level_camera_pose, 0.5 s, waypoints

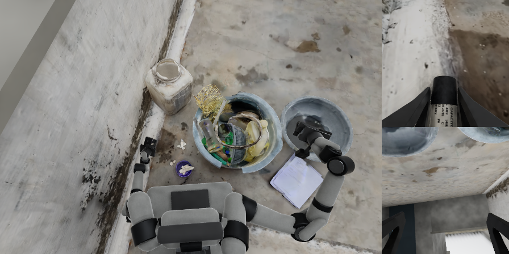R 511 881 337, 18 64 75, -93 -13 34, 89. L -261 1380 419, 27 57 78, 94 1 -34, 30. Camera 1404, -1 93 36, 100 1 0
R628720334518564575407487534089 L435845355527557578594501466030

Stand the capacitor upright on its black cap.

R628720334518564575407487534090 L436841354528565571589510456025
